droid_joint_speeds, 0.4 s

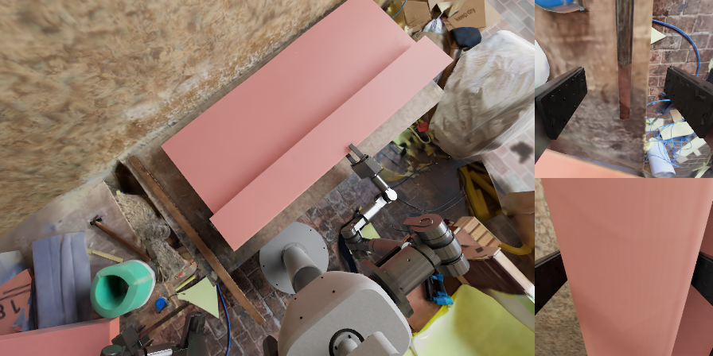R joints 104 -107 6 -89 75 95 -19, 393 -565 122, 100 7 0, 0 0 -100, 94. L joints -103 -72 50 -114 0 132 135, 251 751 117, -1 10 -100, -100 3 1, 65. Camera 378 -34 1252, 12 -9 -99, -59 -81 0

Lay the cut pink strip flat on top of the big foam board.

[-0.29, 0.01, 0.17, -0.08, 0.29, 0.28, 0.07, 0.00, 0.00, 0.00, 0.00, 0.00, 0.00, 0.00, 0.00, 0.30]
